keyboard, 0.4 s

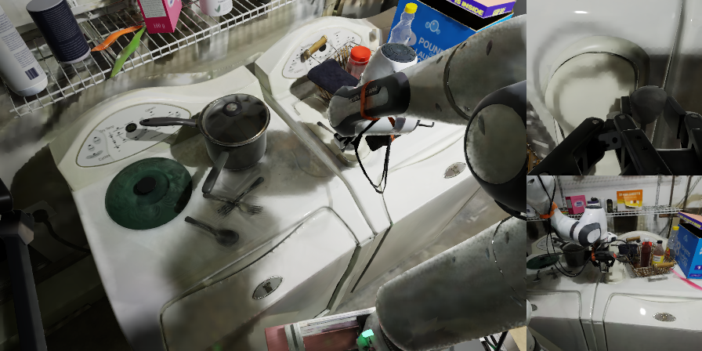R 227 730 628, -8 99 15, -84 1 -55, 33. Camera 805, -1 81 58, 100 2 0

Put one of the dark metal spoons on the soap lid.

> d4 f20 w4 x33
